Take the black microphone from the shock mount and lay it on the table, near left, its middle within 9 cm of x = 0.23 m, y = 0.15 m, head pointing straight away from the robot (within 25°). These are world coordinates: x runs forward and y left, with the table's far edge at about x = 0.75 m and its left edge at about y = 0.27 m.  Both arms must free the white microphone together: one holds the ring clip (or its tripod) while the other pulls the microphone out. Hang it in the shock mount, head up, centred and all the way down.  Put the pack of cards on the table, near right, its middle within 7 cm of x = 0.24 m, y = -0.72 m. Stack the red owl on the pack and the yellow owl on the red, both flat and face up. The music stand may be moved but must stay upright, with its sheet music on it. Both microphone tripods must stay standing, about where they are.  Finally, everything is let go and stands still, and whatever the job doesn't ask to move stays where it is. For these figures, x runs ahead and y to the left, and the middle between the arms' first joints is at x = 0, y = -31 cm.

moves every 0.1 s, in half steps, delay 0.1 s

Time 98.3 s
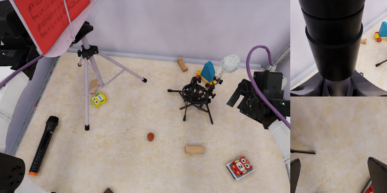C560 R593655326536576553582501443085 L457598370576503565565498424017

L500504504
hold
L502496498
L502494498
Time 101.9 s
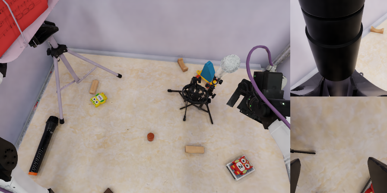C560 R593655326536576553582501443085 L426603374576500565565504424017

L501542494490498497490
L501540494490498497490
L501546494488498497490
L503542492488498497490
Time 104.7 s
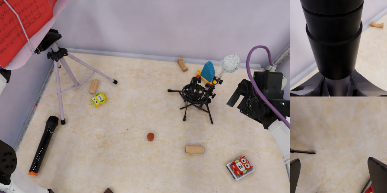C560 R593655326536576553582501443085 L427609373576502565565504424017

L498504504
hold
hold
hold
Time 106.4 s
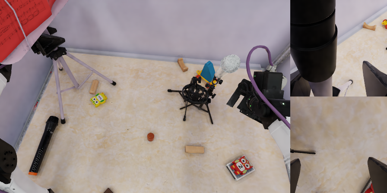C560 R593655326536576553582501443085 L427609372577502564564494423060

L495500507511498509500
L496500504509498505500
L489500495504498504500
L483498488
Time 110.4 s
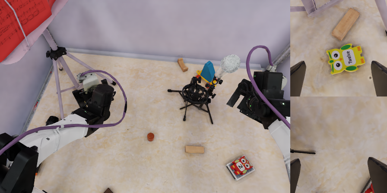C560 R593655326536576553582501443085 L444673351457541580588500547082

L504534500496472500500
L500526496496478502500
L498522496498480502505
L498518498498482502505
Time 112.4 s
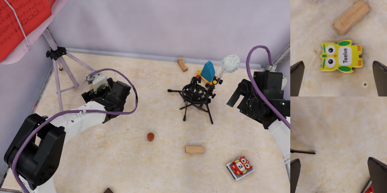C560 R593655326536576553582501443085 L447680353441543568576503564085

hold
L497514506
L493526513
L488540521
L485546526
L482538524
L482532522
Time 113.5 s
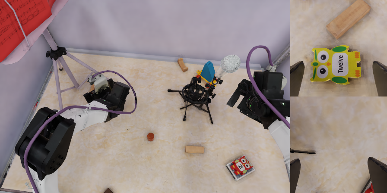C560 R593655326536576553582501443085 L445688357440541568576503565085

L489530507
L488532505496504496500
L486534505496504496500
L488528503496504496500
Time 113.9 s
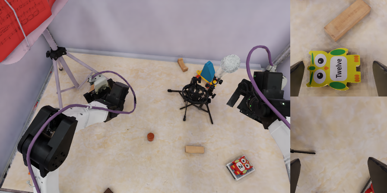C560 R593655326536576553582501443085 L444690359440541568576503565085

L490522501496504496500
L492518499496504498500
L494516499496504498500
L494516497496504498500
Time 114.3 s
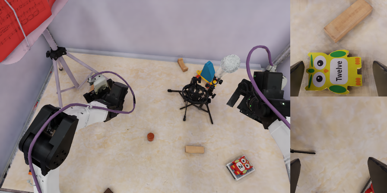C560 R593655326536576553582501443085 L444691359440541568576503565085

L492516497496504498500
L494514497
L496510498
hold
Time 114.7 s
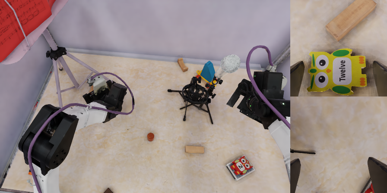C560 R593655326536576553582501443085 L443693359440543568576504565085

hold
hold
hold
hold
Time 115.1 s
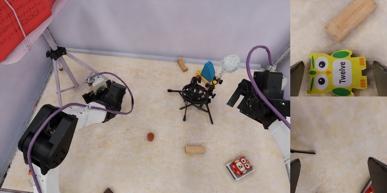C560 R593655326536576553582501443085 L442694359441543568577503564085

L498500500500500500470
L498500500500500500470
L498500500500500500477
L500498500500500500486
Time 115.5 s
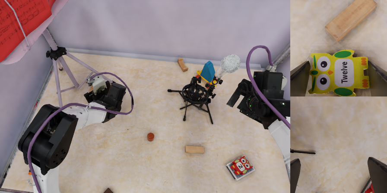C560 R593655326536576553582501443085 L442694359441543568577503564070

L500498500500500500486
L500498500500500500486
L507482491
L514466484
L533438466500504500490
L551412449500506500490
L574410440502518500490
L584420441506524497490
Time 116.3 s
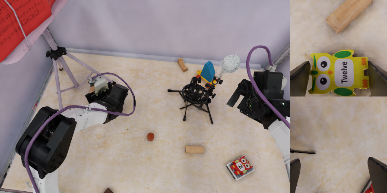C560 R593655326536576553582501443085 L447690355443545569579506561070

L573444446506526499490
L571466448504528502490
L575470452504532502490
L582464459506534497490
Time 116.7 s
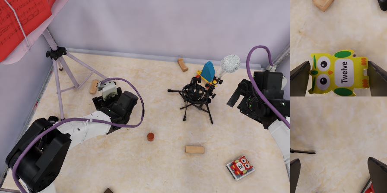C560 R593655326536576553582501443085 L458685346453545576587507550070

L591454463509536493490
L595452464509536491490
L591456465509536491490
L595460462507538491490
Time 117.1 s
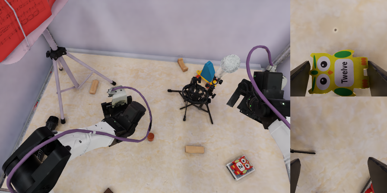C560 R593655326536576553582501443085 L469684339467545583594507534070

L594462460507538493490
L592460460507536491490
L596458460507538491490
L596460458507540491490
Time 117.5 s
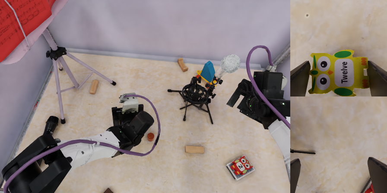C560 R593655326536576553582501443085 L482684333482546587598508516070

L592460460507538491490
L596462456507538489490
L598460456507540489490
L596460456507538489490
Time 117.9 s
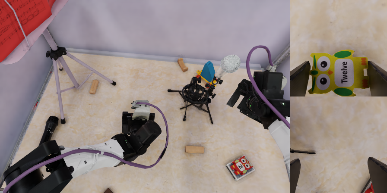C560 R593655326536576553582501443085 L494684326498547588600508498070

L598462454505540489490
L600464454505540489490
L598464456505540489490
L602466455505540487490
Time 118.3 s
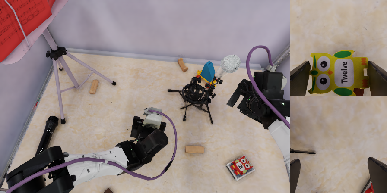C560 R593655326536576553582501443085 L505683319515547587598507480070

L608466455505542487490
L608468455505540487490
L614470454503542490490
L618468454503542490490
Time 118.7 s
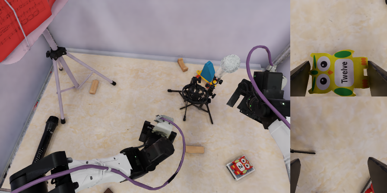C560 R593655326536576553582501443085 L516683312530548582592506462070

L616466454503542488490
L616464452505542487490
L617464448503544488490
L615464450503542488490
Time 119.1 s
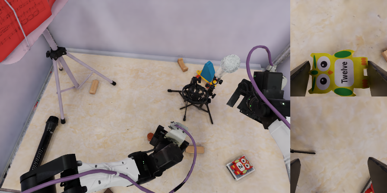C560 R593655326536576553582501443085 L528684305545549575584506446070

L617460448503544486490
L617460446503544486490
L613460446503544486490
L617460444503544486490
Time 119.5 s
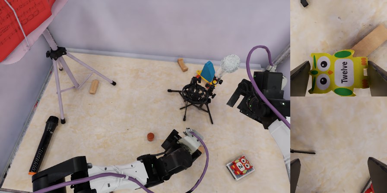C560 R593655326536576553582501443085 L541684299558550565573505431070

L616458440503546486490
L614458440503544486490
L614458436501546488490
L612460436501546490490
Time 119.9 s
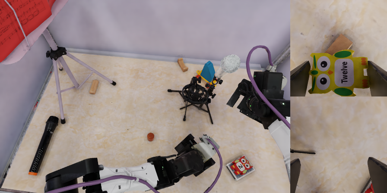C560 R593655326536576553582501443085 L554683292570549552559503419070

L606464435501544492490
L596468436499542492490
L582474439499538494490
L573474444499536494490
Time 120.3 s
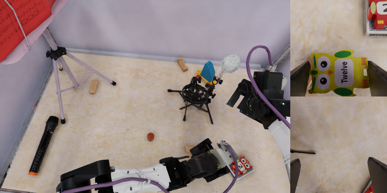C560 R593655326536576553582501443085 L567682286579547540544502410070

L563472451499530494490
L556470458499526494490
L546468463499522494490
L543468465501518492490
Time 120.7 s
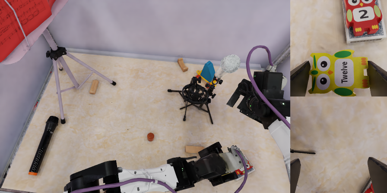C560 R593655326536576553582501443085 L573682282582548530534501406070

L539470468501518492490
L541470468501516492490
L541468468499516492490
L541466468499516492490
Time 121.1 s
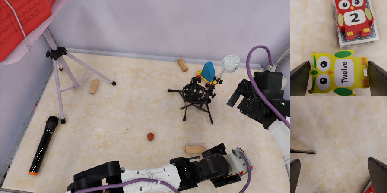C560 R593655326536576553582501443085 L576682280583549526529501404070

L539466468499516492490
L533466472501512492490
L527468473501510492490
L524470475501510492490
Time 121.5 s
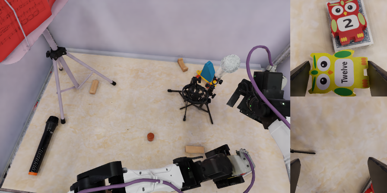C560 R593655326536576553582501443085 L578682279584549523526501403070

L524470477499508492490
L524468479499508492490
L522468482499508490490
L520470482499506490490
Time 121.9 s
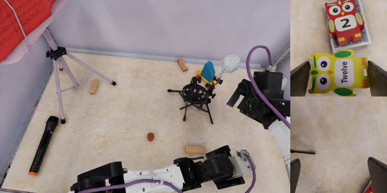C560 R593655326536576553582501443085 L579681278585549522525501403070

L515478486499504494490
L509482493501502494490
L508486501
L500496504
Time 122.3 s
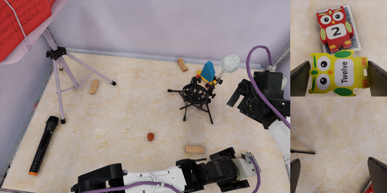C560 R593655326536576553582501443085 L581679275586547520522500402070

L500498504
L500498504
L498500504
L498500504
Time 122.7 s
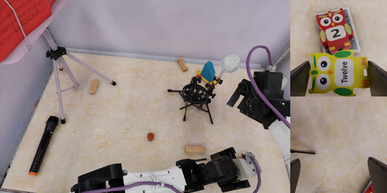C560 R593655326536576553582501443085 L582678275587546520522500402070

L496502504
L496504502
L496506502
L496506502
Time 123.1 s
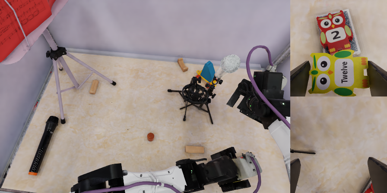C560 R593655326536576553582501443085 L582678275587545520522500402070

L496506502
L513508509
L529508513
L554510521
L565510527
L553510525
L538516522499498508490
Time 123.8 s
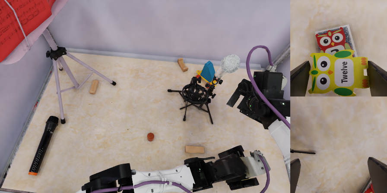C560 R593655326536576553582501443085 L591678277588542520522500402070

L528520519497498510490
L526518519497498508490
L518520518497498508490
L507526513497498508490
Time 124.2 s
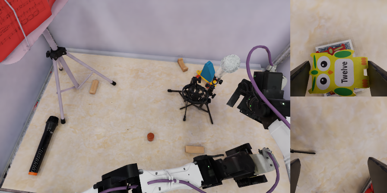C560 R593655326536576553582501443085 L597679279588542520522500403070

L503526510497498508490
L501524510499498506490
L503522510
L501520510
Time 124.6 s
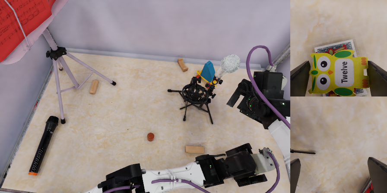C560 R593655326536576553582501443085 L598682280587545520522500403070

L503520510
L503512510
L503510510
L501510510
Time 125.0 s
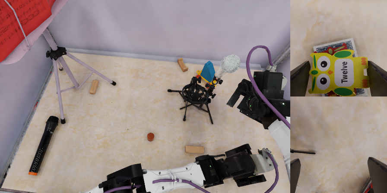C560 R593655326536576553582501443085 L598684280587545520522500403070

L501512510
L501510510
L501510510
L499510508
L496510504
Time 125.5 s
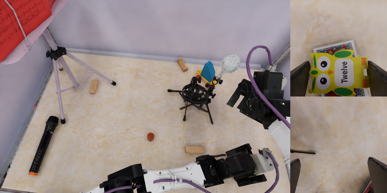C560 R593655326536576553582501443085 L599684280587544520522501403070

L496510502
L496510500
L496510500
L494510499
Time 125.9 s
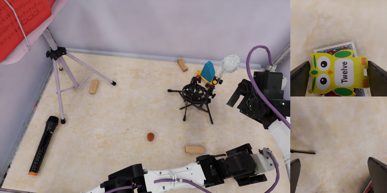C560 R593655326536576553582501443085 L599684280588544520522501403070

L494510499
L494510499
L494510499
L494510499
L494510499
L496510498498500504517
L496508498498500504517
L496508498498500504516
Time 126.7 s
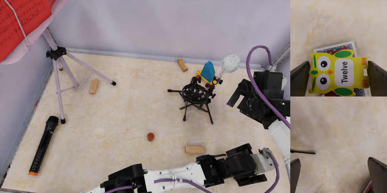C560 R593655326536576553582501443085 L599685280587545520522501403078

L504494500
L508482501501500492500
L510480503501500492500
L510480503501500492500
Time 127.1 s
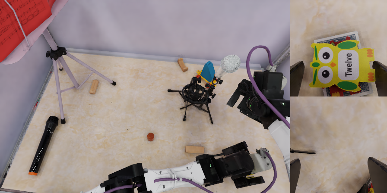C560 R593655326536576553582501443085 L597688281585549520523501403086

L500464498501500492500
L489448495501500492500
L472426499503500490500
L460390502507498487500
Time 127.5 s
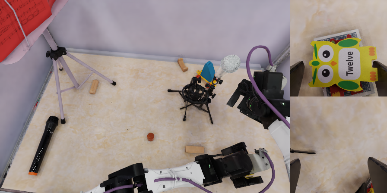C560 R593655326536576553582501443085 L596691281584550520523500403086

L465348508510498479500
L487346511509498475500
L487350526515496468500
L474374537519494468500
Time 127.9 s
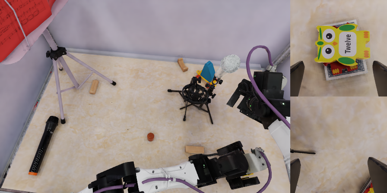C560 R593655326536576553582501443085 L590680280585548520523500403086

L458394545521492470500
L457380553525492465500
L464354560530490459500
L478362542526494463500
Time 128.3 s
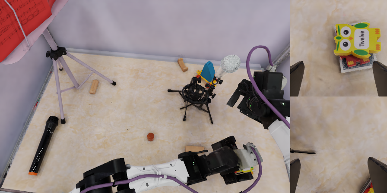C560 R593655326536576553582501443085 L584675285588541525526504404086

L480362538526494463500
R498500502504496500500 L474368539526494463500
R496500502506492499500 L462374540526492463500
R494500503508490499500 L457370547526492463500
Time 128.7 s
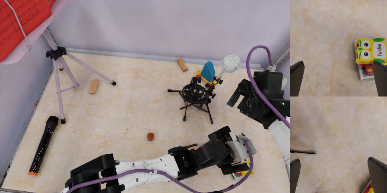C560 R593655326536576554582501443085 L580665291591527531530509405086

R488496503514482501500 L455358551530490459495
R485488508522476500500 L451350555532490457495
R483484510526472499500 L451354549530490459500
R482480516528470501493 L451356547530492459500
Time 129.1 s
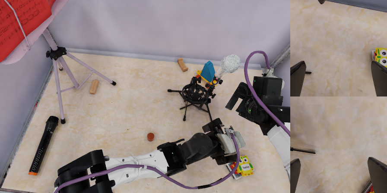C560 R592657325533574558586502449085 L574655300592512538536514408082

R480480522530466501493 L448358544530492459500
R478480522530466501494 L450366539530492461500
R476482523532464501495 L447366536532492461500
R474478523532464501500 L445366536532494461500
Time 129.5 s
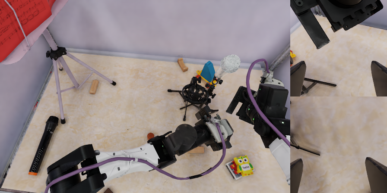C560 R591657326524568569591508460079 L567644309590495544544518412081

R474476523534464499500 L445368532532494462500
R474474523534464499500 L443366532532496461500
R472474523534462499500 L441364532532496461500
R474474523534462499500 L441370530530496463500
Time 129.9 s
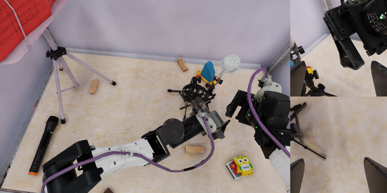C560 R588657327514560579596512474075 L562633316586478546550521416081

R472474523534462500493 L439372528531494465495
R470474521536460500493 L438372526533494464495
R470470519536462498495 L442376522531494467500
R468468519540458498500 L447384515529496469500
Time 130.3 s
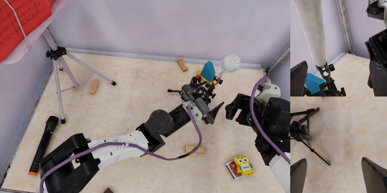C560 R586657328502551586598515489069 L554622325579461547558522421077

R466464518542454498500 L457392510527498471500
R469466515536462498500 L468408501522500478500
R465466516538458498493 L479424494518500482500
R461468516540454498492 L489444489513502489500
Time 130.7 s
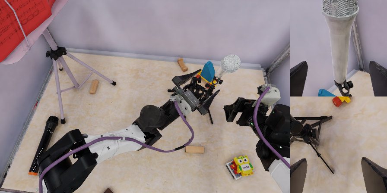C560 R585656329488539591599516506068 L548613329573449546562522425077

R459476514542450498491 L495456486509502493500
R459484512542446498495 L497462488508502495500
R459484512542446498494 L497462490508502495500
R457480510544446497500 L497466490508502495500
